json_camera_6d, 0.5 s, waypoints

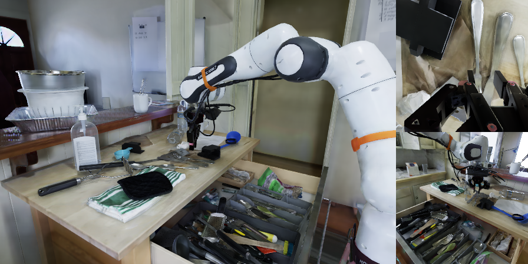R -23 64 1068, -7 95 30, -26 28 -92, 33. Camera 430, 1 -96 -28
{"arm": {"position": [-0.023, 0.064, 1.068], "rotation": [0.962, 0.145, -0.232, -0.264, 0.277, -0.924], "gripper": 0.033}}

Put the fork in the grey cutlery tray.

{"arm": {"position": [-0.023, 0.067, 1.078], "rotation": [0.972, 0.122, -0.203, -0.231, 0.298, -0.926], "gripper": 0.034}}
